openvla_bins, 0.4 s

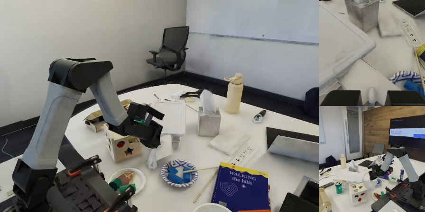R -7 172 872, 65 29 70, 62 34 -71, 7. Camera 656, -2 -90 -45

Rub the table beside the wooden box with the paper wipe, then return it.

99 135 142 127 137 133 0
